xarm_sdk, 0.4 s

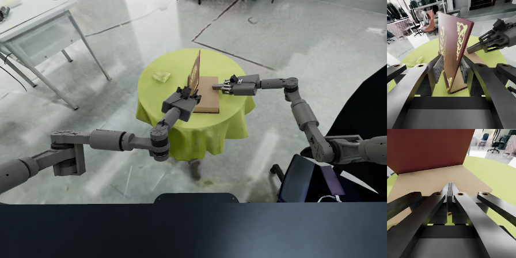R 667 -103 57, 37 83 -41, 92 -40 0, 0. L 565 13 137, 87 -26 -42, -35 -92 -16, 30. Base. Camera 63 0 656, 52 1 -85, 0 -100 -2
right.set_servo_cartesian([666.9, -102.7, 57.4, 179.9, -65.5, 66.4])
right.set_gripper_position(0)
left.set_servo_cartesian([564.8, 12.9, 137.5, -158.8, -63.3, -40.2])
left.set_gripper_position(320)
base.move(0.0, 0.0, 0.0)

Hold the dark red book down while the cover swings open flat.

right.set_servo_cartesian([666.4, -103.2, 54.7, 179.7, -65.1, 66.7])
left.set_servo_cartesian([563.9, 30.7, 142.2, -182.3, -65.3, -14.2])
left.set_gripper_position(339)
